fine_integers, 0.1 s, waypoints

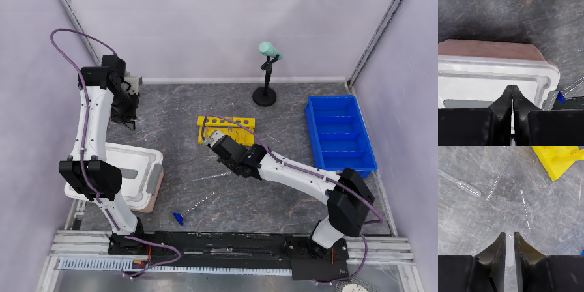R 262 -43 127, 58 16 -80, 67 -65 35, 10. L 335 311 247, 24 -1 -97, -7 -100 0, 0. Camera -154 -13 967, 50 4 -87, 3 -100 -4
26220,-4258,12711,25924,12537,9432,1028,33454,31139,24724,31103,-1170,3826,0

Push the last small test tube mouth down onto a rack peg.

29104,-1286,18301,25230,10113,13715,0,33448,31132,24734,31092,-1317,3696,0
